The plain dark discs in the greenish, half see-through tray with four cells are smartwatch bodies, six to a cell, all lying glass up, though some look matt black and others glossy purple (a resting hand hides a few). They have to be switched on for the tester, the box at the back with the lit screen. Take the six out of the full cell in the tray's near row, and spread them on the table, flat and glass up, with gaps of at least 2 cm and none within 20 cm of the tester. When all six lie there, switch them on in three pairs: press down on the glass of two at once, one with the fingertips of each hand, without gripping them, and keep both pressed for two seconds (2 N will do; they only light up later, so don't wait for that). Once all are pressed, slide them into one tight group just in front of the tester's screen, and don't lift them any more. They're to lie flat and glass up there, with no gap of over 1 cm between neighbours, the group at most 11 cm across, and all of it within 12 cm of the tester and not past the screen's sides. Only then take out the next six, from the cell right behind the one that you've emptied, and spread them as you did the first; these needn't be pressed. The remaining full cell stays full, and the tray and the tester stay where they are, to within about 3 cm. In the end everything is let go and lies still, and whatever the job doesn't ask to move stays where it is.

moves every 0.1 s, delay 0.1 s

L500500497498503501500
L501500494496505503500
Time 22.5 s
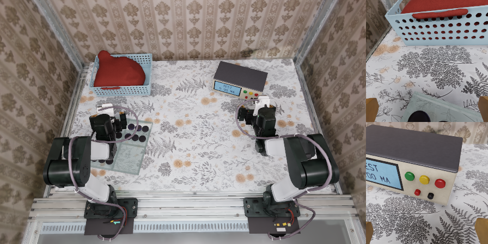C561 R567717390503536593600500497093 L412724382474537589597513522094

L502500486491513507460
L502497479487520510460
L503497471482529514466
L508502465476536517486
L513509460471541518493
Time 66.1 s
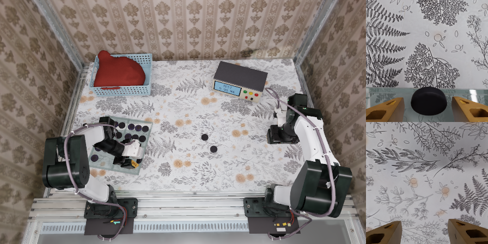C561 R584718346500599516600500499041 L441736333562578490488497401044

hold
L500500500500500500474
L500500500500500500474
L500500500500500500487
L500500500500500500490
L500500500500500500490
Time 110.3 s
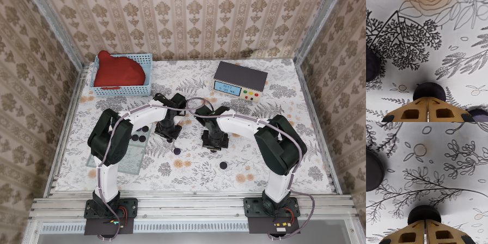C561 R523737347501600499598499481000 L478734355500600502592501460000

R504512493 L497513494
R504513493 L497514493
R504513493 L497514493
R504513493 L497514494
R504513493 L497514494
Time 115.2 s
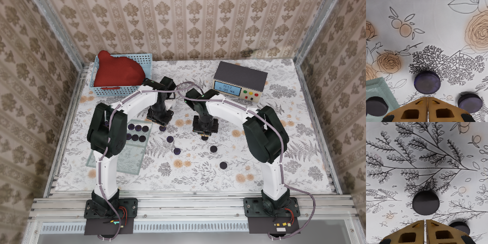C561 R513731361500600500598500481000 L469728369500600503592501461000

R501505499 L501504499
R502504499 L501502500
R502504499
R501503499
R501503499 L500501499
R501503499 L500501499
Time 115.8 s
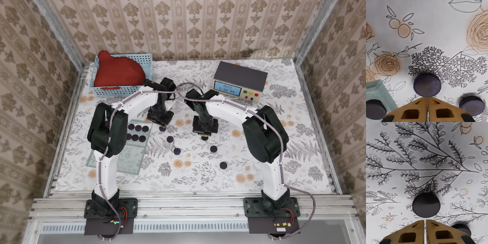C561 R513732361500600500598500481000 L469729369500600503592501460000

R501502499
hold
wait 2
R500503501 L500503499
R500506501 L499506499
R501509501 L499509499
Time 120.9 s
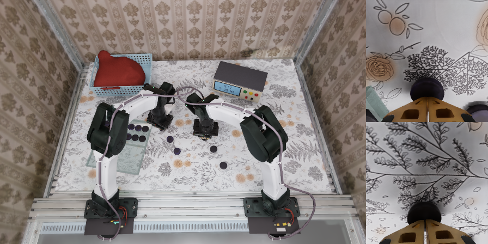C561 R514736360500600500598500482000 L469734368500600503592501460000

R499462500507502497500 L499464501503503497500
R499464497518505493522 L496464498510508491522
R498465495530508491522 L495464498517512485522
R497469493542511489516 L494467499527517477515
R497476497550515489500 L499471507535521470500
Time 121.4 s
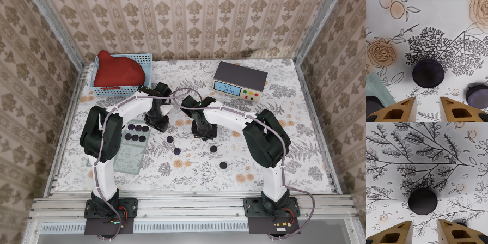C561 R513732357509599514598494482021 L465730364506600506588497453021

R496478506554517490500 L505475514540525466500
R496477512557519493500 L510473521544527464500
R497475515551517496500 L514469526545527466500
R499480515543515498500 L516465526545526467500
R502492514531512500500 L517465525539522474500
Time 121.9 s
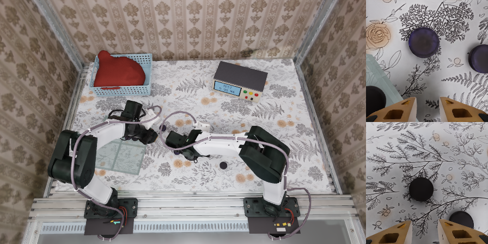C561 R511729354528573563594492467022 L458734359548581532570486430021

R503501511521508501500 L515470522533518479500
R502503508514505502500 L514477519525513486500
R499503506511504502500 L512486517519509490500
R498503505509503502500 L510493514514506493500
R498503504508502502500 L507496511510503495500
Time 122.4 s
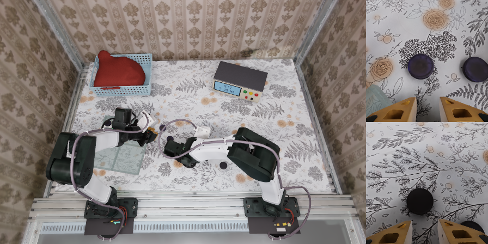C561 R513734357532564569592496461022 L460735363564565540558492419021

R498503503507501501500 L506495511509502496500
R498503503506501501500 L504497509507501497500
R498501502506501501500 L503500507506501497500
R499500502506501501500 L502504505504501498500
R499497502506501501500 L501505503503500499500
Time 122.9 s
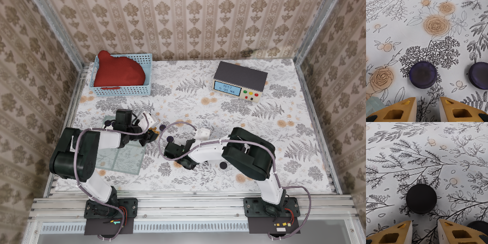C561 R513737357532564570592497461022 L462736365567561543556496417021

R499496502506501501500 L500506501
R499495501505501501500 L498506499
R500495501505501500500 L498506499
R500495501504501500500 L498506498
R500495501504501500500 L498506498497498501500
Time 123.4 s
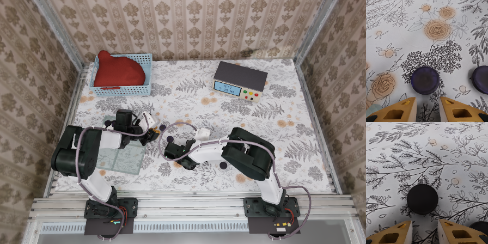C561 R512737357532563571592498461022 L463736366568558544555498417021

R500496501504501500500 L497506498497498501500
R500496501503501500500 L497506498497498501500
R500497501 L497506498497498501500
L497506498497498501500
L498505498497499501500
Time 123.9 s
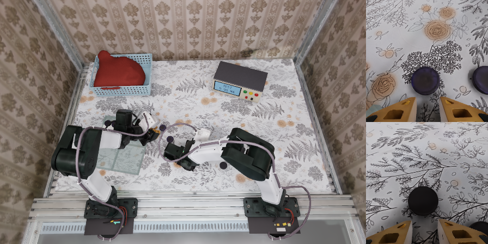C561 R512736358532561572591500460022 L463736366569558544555498417021

L497505497497499501500
L498505497
L498505497497499501500
L498505497
R501504501 L498506497
R502507503 L498507497
R504509508 L498508497
R506510514 L498509497497499501500
R510508520 L497510496497499501500
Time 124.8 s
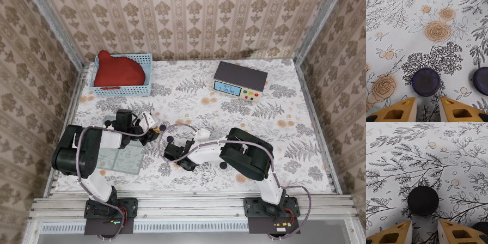C561 R512737359532560573591500459022 L463736367569557545555499416021

R514508525499501500500 L497510496497499501500
R516508527498502499500 L497510495496498501500
R515509527497502499500 L496510495496498501500
R513508526497501500500 L496510494495498502500
R511508527497500500500 L496510494495498502500
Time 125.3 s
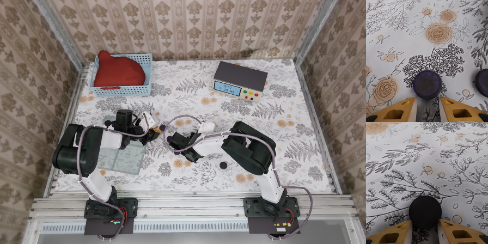C561 R518737368537557573589500455022 L463736367570556545555500416021

R510508528496500501500 L496510494495498502500
R509508528496500502500 L496510494495498502500
R508508529496498502500 L496510494495498502500
R507507530496497502500 L496510494495498502500
R506508530496496503500 L496510494495498502500
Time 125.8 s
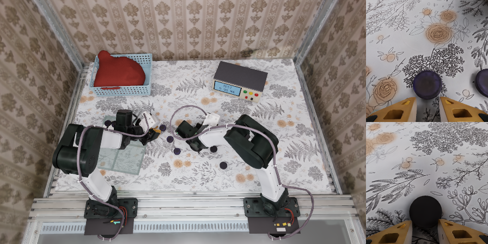C561 R526737378542556572587499450022 L463736367570556545555500416021

R505507531497495503500 L496510494495498502500
R505507531497495503500 L496510494495498502500
R505507532497494503500 L496510494495498502500
R504507533497493503500 L496510494495498502500
R504506533497493504500 L496510494495498502500
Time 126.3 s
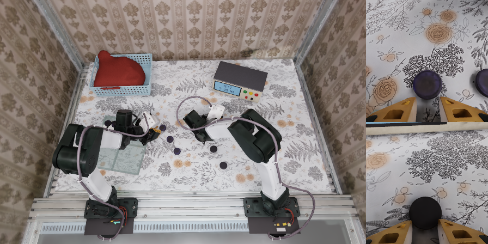C561 R532737390543555572587497450022 L463736367570556545555500416021

R504506534497492504500 L496510494495498502500
R504506534498492504500 L496510494495498502500
R503506534498491504500 L496510494495498502500
R502506534498491503500 L496510494495498502500
R500506531498491503500 L496510494495498502500
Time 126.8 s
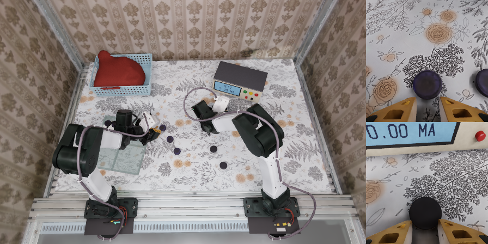C561 R538737400542555572587497452022 L463736367570556545555500416021

R499506528499491503500 L496510494495498502500
R497507521498492504500 L496510494495498502500
R496507517498492504500 L496510494495498502500
R494505513498493504500 L496510494495498502500
R493504510498493504500 L496510494495498502500
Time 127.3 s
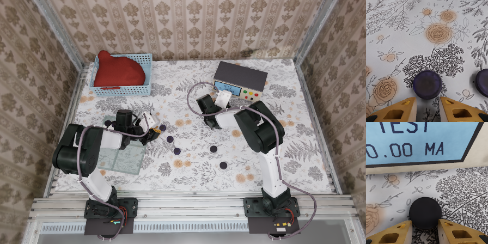C561 R540737406540555574589497454022 L463736367570555545555500416021

R492503509498494504500 L496510494495498502500
R492501509498494504500 L496510494495498502500
R493501509499494505500 L496510494495498502500
R493501508499495504500 L496510494495498502500
R493501508499495504500 L496510494495498502500
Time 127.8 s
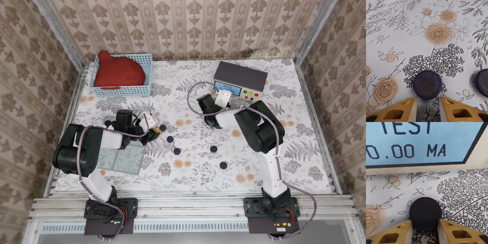C561 R540737406540555574589496455022 L463736367570555546555500416021

R493501508499495505500 L496510494495498502500
R493501508499495505500 L496510494495498502500
R493501508499495505500 L496510494495498502500
R493501507499495504500 L496510494495498502500
R493501505499496504500 L496510494495498502500
R494501503500497503500 L496510494495498502500
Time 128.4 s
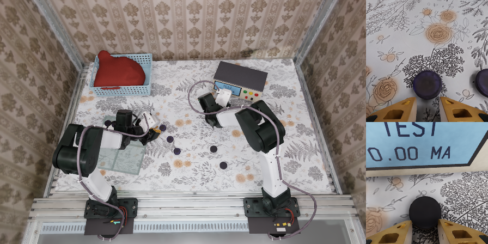C561 R539737407537556574590497457022 L463736367570555546555500416021

R495501502 L496510494495498502500
R496501500 L496510494495498502500
R498501500 L496510494495498502500
L496510494494498502500
L496510494495498502500
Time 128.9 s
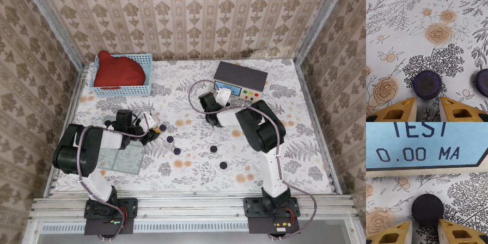C561 R538737408534557575591500459022 L463736367570555546555500416021

L496510494495498502500
L496510494495498502500
R500498496 L496503494494498502500
R498495493 L496496494494498502500
R499488493 L496491495495498502500
R499482493 L496487495495498502500
R498471486 L500478491496496501500
R496459479 L504468489497494501500
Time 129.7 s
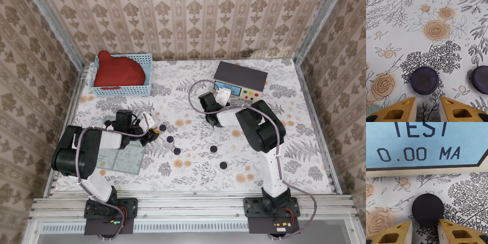C561 R538737408534558574591499459022 L462736366568558544556498417021

R491459461500500500500 L515468477499488500500
R490464445501500501500 L525469467502484499500
R489477425501500500500 L528478467503482498500
R490485415501501500500 L522481480505480497500
R493485412502503499500 L512488500507482495500
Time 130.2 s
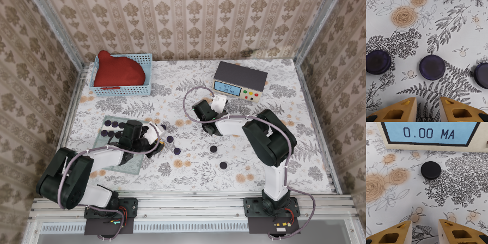C561 R528731386526562574595498469022 L469735347556569546567495426021

R496482414503505500500 L508491513510486493500
R499481417504507500500 L508488521513491491500
R503483418505507499500 L509491521512494492500
R500500500500500500500 L500500500500500500500
R500500500500500500500 L500500500500500500500
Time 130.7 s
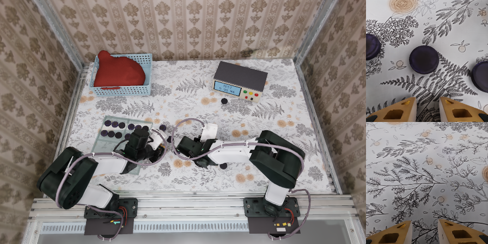C561 R516730354517566573597500477022 L470738348553565554573496432021

R505497512 L498500496
R494493493502498500500 L499499495
R496492494 L500499495
R503492500503501499500 L500499495
R505491501503502499500 L500499495
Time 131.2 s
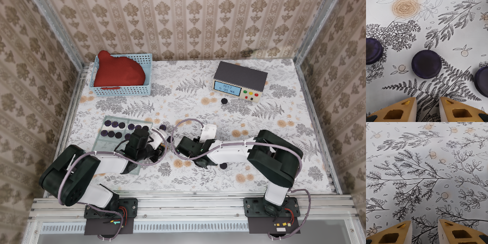C561 R516732357518567572597500476022 L470738348553565554573496432021

R505491501503502499500 L500499495
R505488501503502499500 L499496496
R504485500503502499500 L499493497
R507482491505503499500 L501486499
R509479482507504499500 L503479501
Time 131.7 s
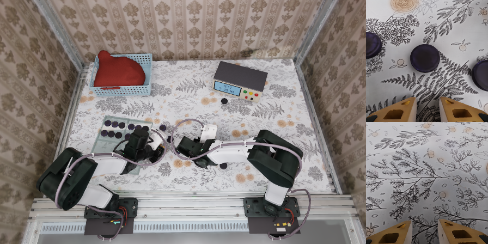C561 R517732356519568571597499476022 L469738346552568552573496432021

R513480469509505499500 L506477506503501498500
R521484460510507498500 L509476511507500496500
R525492467509508497500 L513477517511500493500
R527496478507508496500 L514477521513499492500
R523499492506507497500 L515480521514499491500
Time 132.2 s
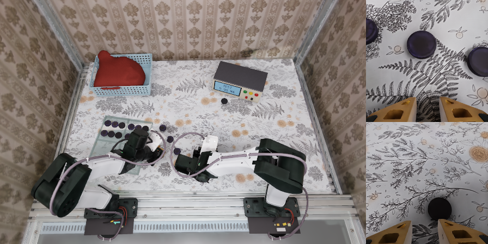C561 R517728344519564575597501475022 L468738344550572548574495433021

R519502498505505497500 L516483522514499491500
R516503499504503496500 L515484520513500491500
R513503500504502496500 L513485517511500492500
R510502501504502496500 L511486514510500493500
R510501501504501496500 L511486513509500493500
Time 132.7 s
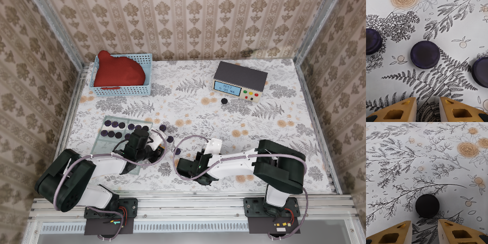C561 R520729343522562575595502470022 L469738346551568552574496433021

R509501501504501496500 L510486512508500494500
R509500501504501496500 L510486511508500494500
R509500501504501496500 L509486511508500494500
R508500500503501496500 L509486511508500494500
R505500500502500497500 L509486510507500495500
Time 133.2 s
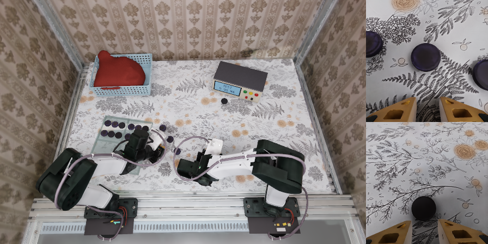C561 R522730343524560576595501469022 L469738347552567553574496433021

R503500500 L509486510507500495500
R503500499 L508486509506500495500
L506486509506500496500
L505487509506500496500
L504489507505500497500
